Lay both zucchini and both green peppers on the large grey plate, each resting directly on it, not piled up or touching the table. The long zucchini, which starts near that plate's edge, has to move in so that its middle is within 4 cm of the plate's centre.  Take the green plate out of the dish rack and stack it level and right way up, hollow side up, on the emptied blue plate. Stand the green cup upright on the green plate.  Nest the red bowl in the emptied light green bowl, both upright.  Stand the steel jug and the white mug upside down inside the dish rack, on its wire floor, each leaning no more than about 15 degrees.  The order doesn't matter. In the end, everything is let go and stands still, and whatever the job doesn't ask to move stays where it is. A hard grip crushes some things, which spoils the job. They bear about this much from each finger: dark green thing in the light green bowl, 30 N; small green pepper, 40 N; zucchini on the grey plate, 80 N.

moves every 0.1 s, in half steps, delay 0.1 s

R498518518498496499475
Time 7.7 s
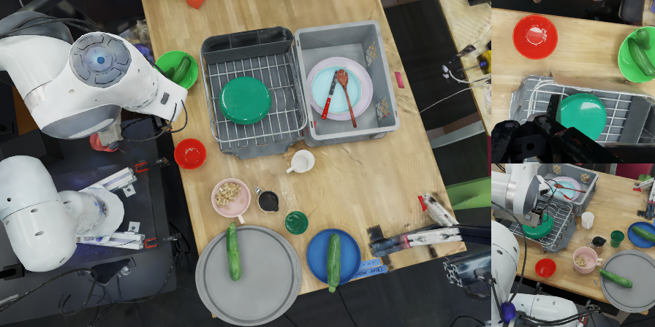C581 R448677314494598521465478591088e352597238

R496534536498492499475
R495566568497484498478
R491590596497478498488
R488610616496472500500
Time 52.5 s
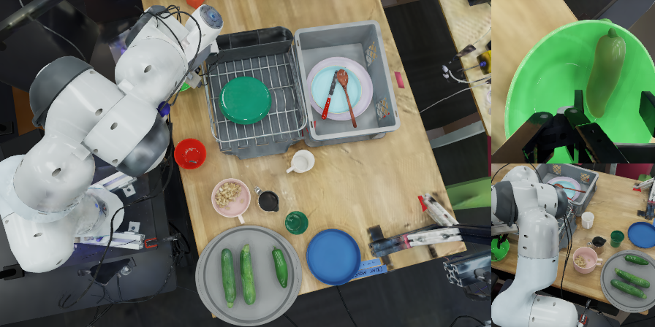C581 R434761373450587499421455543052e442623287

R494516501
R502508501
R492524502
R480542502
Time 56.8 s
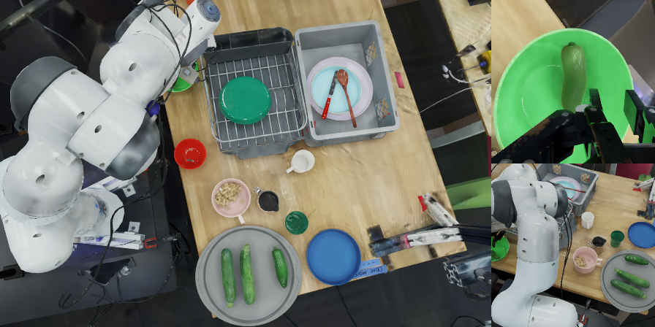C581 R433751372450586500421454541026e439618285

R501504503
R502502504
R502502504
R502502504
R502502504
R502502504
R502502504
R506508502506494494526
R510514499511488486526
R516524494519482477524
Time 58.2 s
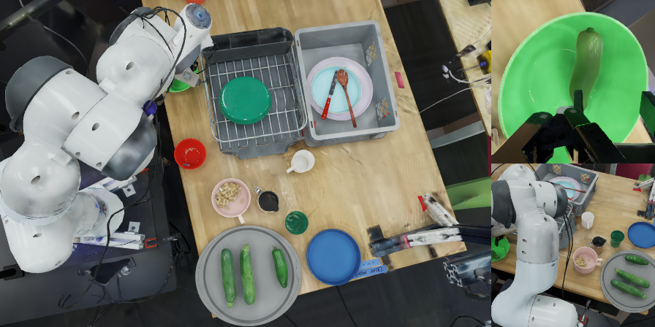C581 R435756373460592507412460527052e437616284

R516504482505490484500
R514502485503494488500
R512502489502494489500
R511502490501496491500
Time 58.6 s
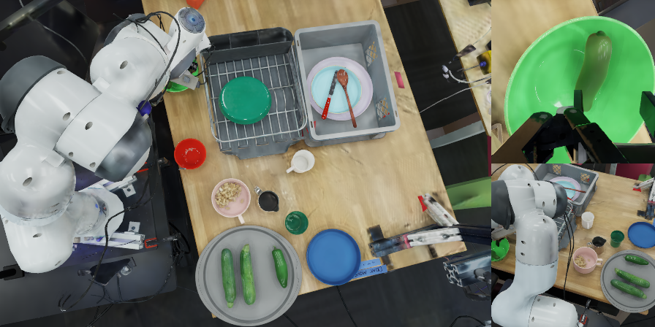C581 R436756372463593508410463523052e436615284

R511504490501496491500
R509502494502498494500
R505502496
hold
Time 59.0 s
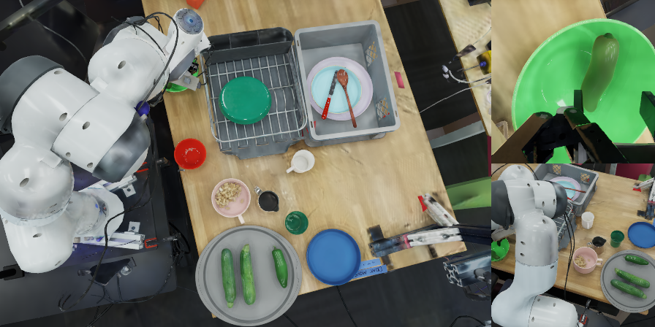C581 R437756371466594508409465521052e436614283

hold
hold
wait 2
R496520500507502504500
R489538498515504507500
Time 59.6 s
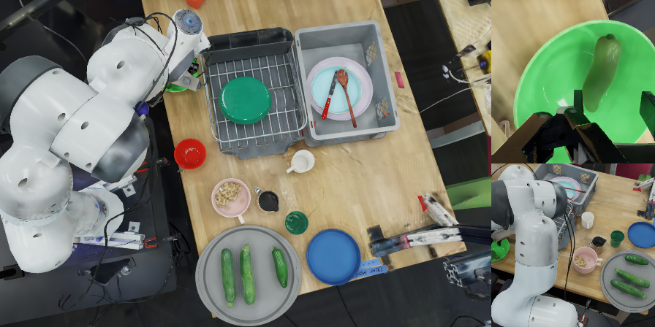C581 R437756371467594509408466521052e436615283

R484552499518504509500
R478558500521504511500
R479542508519502512500
R481524514512502510500
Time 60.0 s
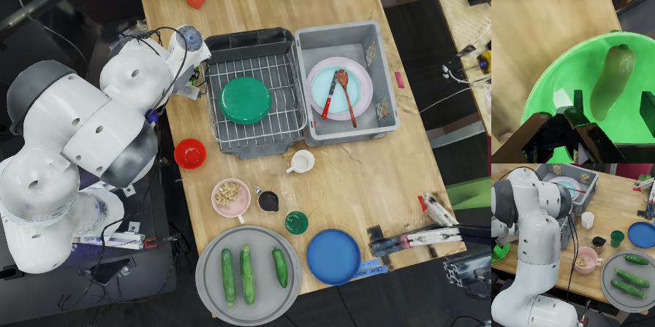C581 R437763368467593516409464521052e439617282

R485508519508500510500
R487500520507500507500
R479516525506500506500
R474538526506500506500
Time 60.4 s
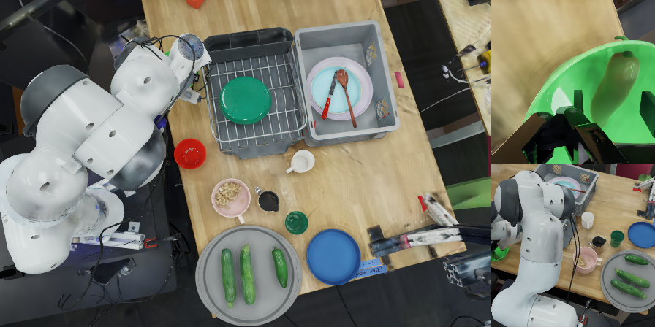C581 R436764369466592518410462520052e442620282

R471552524503500507500
R471558524503500507500
R481554523
R489544524
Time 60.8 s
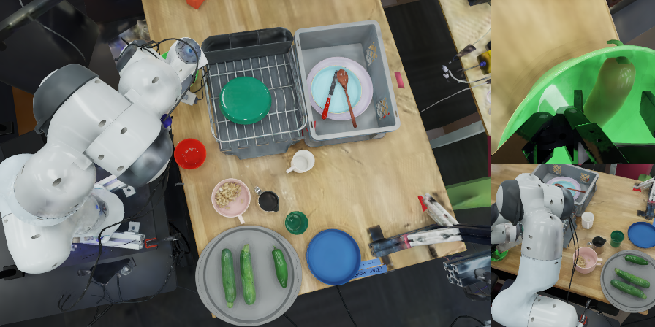C581 R432769370464591519411460520052e444623283

R499532521
R503522518
R505516515
R503514514
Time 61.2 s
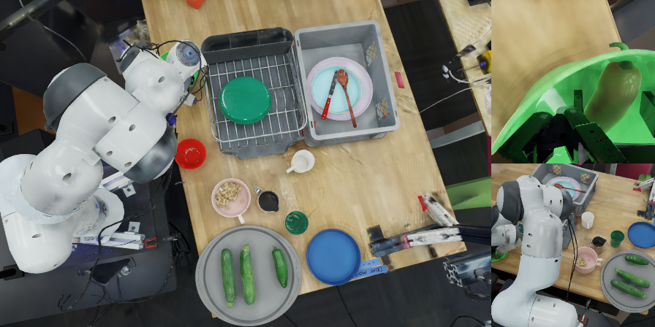C581 R430772371463591520411459521052e445626285

R503514514500498500470
R501514513500498500470
R499510509500498500473
R500506504500500500483
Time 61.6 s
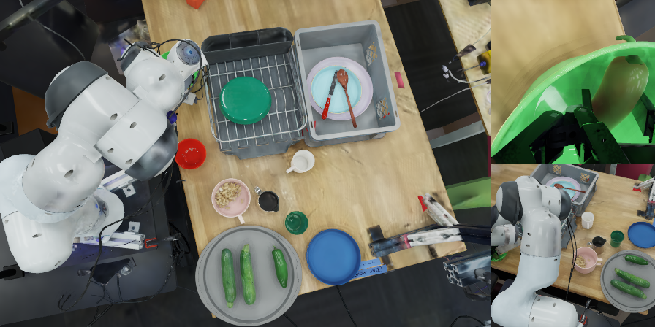C581 R431774373463591520411459520030e445627287

R500502500500500500493
hold
hold
hold
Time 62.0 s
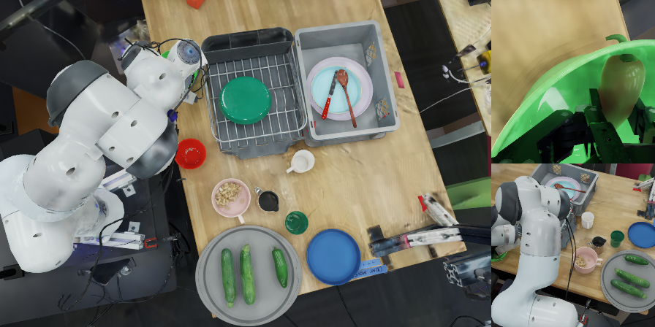C581 R431774373463591520411460519027e445627287

hold
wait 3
R505474496
R510448492
R516408489
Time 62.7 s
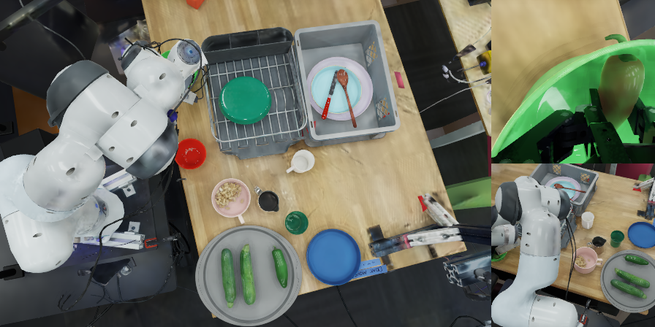C581 R431773373463591520411459520026e444626286

R521374482
R517372473
R511388464
R500426462494496498490
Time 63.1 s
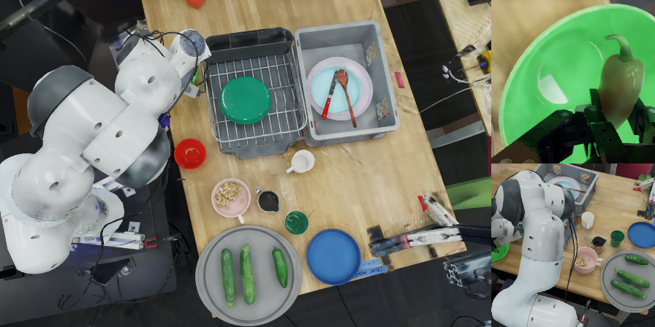C581 R436759375463590523411459520026e442619281

R492456464493496500490
R488476471494498501490
R487484475
R491484477
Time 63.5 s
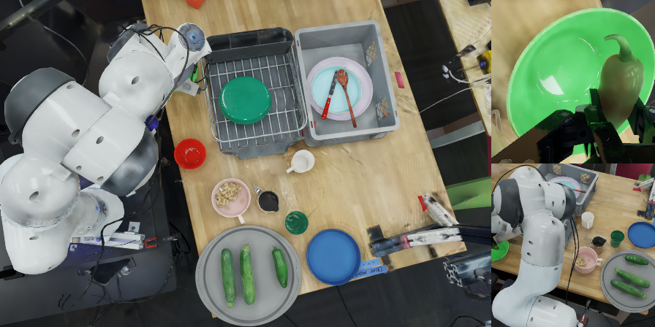C581 R436755373463591521411459520026e439615278

R492484479
R496484481
R497486486
R498490492
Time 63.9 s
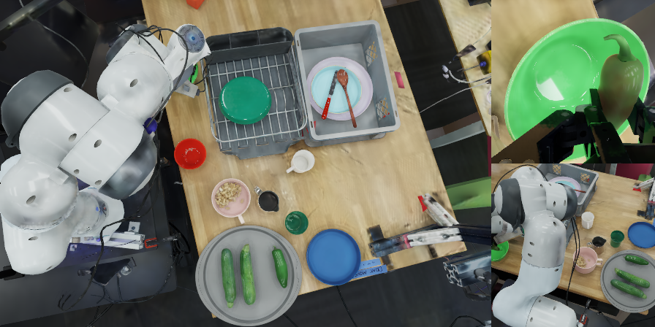C581 R435754371463591520411459520026e439614277

R499496497
hold
hold
R500502504
